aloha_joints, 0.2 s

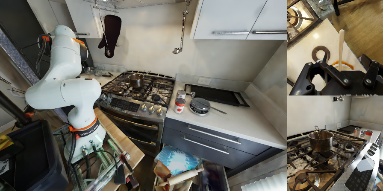R joints 63 52 26 -48 -20 83 8, 190 679 220, -5 -26 -96, -96 29 -2, 89. Camera -13 -456 570, 58 56 -59, 68 -73 -2
[1.093, 0.915, 0.448, -0.838, -0.356, 1.449, 0.144, 1.00]

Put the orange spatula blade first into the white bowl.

[1.094, 0.925, 0.449, -0.816, -0.357, 1.439, 0.131, 1.00]
